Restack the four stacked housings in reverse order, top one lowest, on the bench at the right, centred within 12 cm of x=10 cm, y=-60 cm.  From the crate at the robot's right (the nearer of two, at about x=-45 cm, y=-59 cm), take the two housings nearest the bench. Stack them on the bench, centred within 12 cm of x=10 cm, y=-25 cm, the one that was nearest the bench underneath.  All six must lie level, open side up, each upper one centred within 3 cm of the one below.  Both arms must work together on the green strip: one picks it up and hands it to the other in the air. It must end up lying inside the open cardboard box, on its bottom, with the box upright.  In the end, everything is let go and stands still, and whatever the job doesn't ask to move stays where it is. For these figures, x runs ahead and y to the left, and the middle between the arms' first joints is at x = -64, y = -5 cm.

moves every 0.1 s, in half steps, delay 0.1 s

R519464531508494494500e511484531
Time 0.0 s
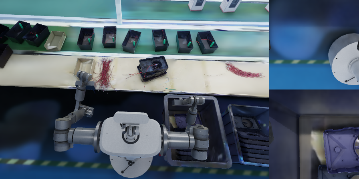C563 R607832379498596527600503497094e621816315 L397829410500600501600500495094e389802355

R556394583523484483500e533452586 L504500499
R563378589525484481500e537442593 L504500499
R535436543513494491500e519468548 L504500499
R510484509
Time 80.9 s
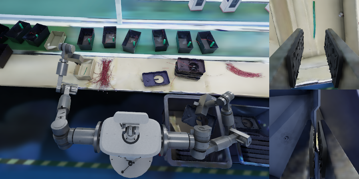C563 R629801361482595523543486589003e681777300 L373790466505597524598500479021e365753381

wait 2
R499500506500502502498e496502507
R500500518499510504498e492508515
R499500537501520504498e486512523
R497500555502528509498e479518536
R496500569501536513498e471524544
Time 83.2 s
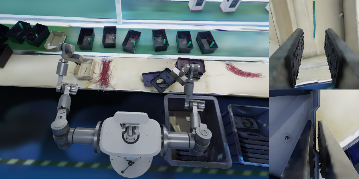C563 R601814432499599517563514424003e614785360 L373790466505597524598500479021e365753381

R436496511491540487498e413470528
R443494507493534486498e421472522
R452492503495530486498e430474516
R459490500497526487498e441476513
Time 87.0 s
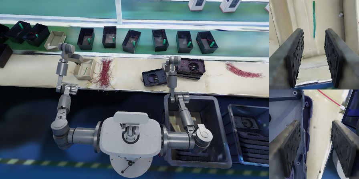C563 R582801428520598505524500403032e583772368 L373790466505597524598500479021e365753381

R498486489e484500496
R499494498e484500496
hold
hold
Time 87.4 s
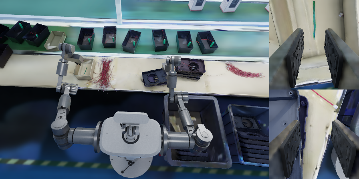C563 R582798426520598505524500403032e581772368 L373790466505597524598500479021e365753381

hold
hold
hold
hold
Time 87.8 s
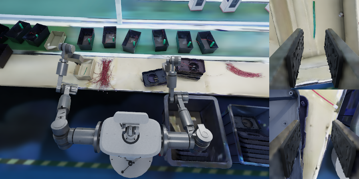C563 R582798426520598505524500403032e581772368 L373790466505597524598500479021e365753381

hold
hold
hold
hold
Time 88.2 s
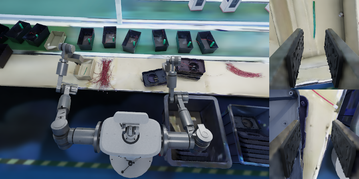C563 R582798426520598505525500403032e581772368 L373790466505597524598500479021e365753381

hold
hold
hold
hold
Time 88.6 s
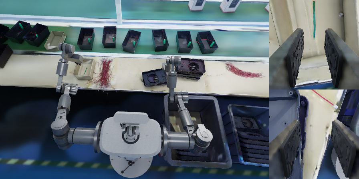C563 R582798426520598505525500403032e581772368 L373790466505597524598500479021e365753381

done
